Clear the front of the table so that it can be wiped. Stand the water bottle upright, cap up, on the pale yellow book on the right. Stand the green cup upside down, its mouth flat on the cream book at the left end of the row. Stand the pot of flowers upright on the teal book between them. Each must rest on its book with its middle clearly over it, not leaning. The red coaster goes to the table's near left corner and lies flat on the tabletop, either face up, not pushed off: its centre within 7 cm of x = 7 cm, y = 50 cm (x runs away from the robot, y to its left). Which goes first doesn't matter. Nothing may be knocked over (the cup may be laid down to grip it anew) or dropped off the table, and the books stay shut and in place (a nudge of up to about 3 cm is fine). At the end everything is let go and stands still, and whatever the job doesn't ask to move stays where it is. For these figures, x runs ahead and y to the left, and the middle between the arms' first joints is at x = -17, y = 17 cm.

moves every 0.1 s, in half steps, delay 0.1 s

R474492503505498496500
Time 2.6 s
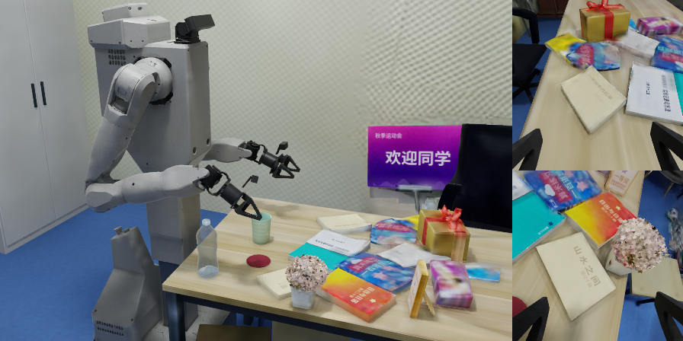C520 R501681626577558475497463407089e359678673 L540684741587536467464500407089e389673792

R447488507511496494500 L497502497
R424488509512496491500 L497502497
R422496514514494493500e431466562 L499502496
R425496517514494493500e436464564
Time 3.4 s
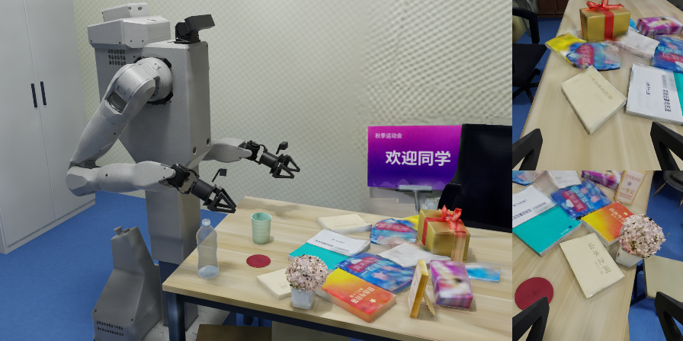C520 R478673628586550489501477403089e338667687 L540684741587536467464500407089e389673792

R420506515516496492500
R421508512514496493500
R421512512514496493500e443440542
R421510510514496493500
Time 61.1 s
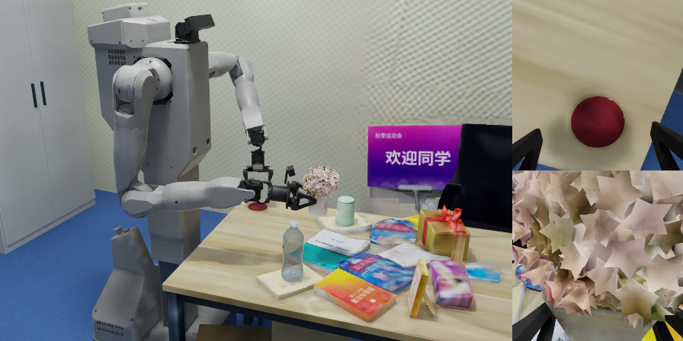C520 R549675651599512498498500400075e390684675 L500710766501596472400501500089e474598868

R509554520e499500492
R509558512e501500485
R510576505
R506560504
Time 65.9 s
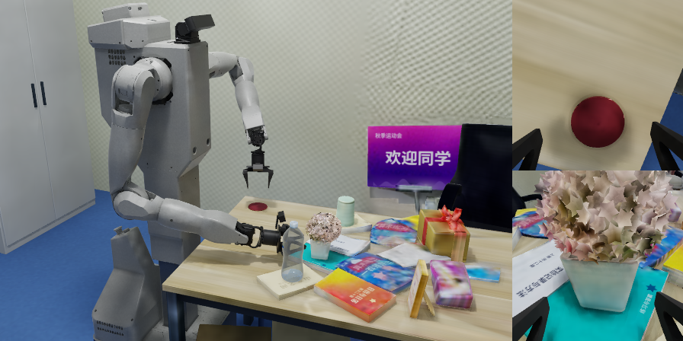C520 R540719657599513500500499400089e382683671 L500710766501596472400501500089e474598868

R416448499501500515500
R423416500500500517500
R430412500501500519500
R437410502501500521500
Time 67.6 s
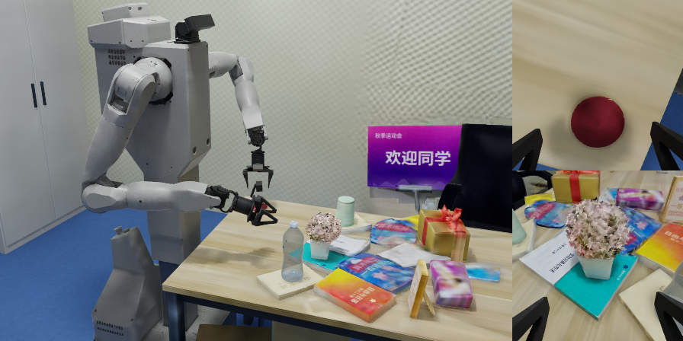C520 R516693656594533499500500400089e356677671 L500710766501596472400501500089e474598868

hold
hold
hold
hold
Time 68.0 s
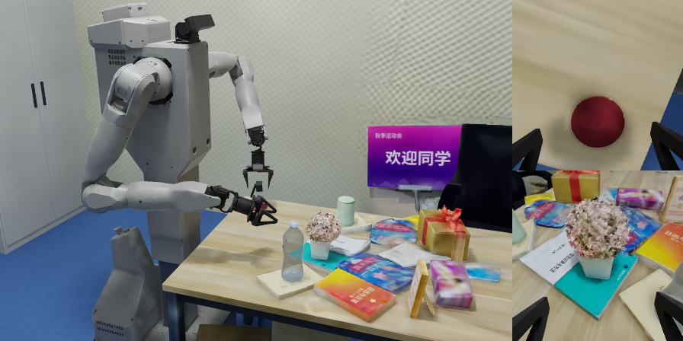C520 R516693656594533499500500400089e357677671 L500710766501596472400501500089e474598868

hold
hold
hold
hold
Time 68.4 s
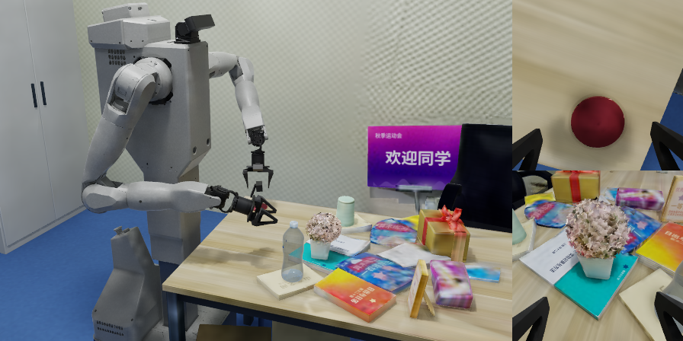C520 R516693656594533499500500400089e357677671 L500710766501596472400501500089e474598868

done
